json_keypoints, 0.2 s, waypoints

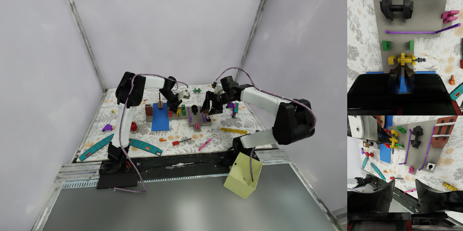R 233 -166 148, 48 52 -71, 16 -85 -51, 61. L 360 -4 54, 0 -55 -83, -100 2 -1, 9. Camera -381 67 707, 73 -6 -69, -8 -100 0
{"right": {"points": [175.3, -227.6, 232.9, 226.5, -131.3, 168.5, 239.6, -199.8, 127.4]}, "left": {"points": [360.4, 62.3, 153.7, 345.5, -4.0, 53.7, 374.4, -4.6, 53.9]}}

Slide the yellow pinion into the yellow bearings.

{"right": {"points": [175.3, -227.6, 232.9, 226.5, -131.4, 168.5, 239.7, -199.4, 127.7]}, "left": {"points": [360.7, 61.5, 153.8, 351.4, -6.1, 54.6, 371.4, -6.4, 54.9]}}
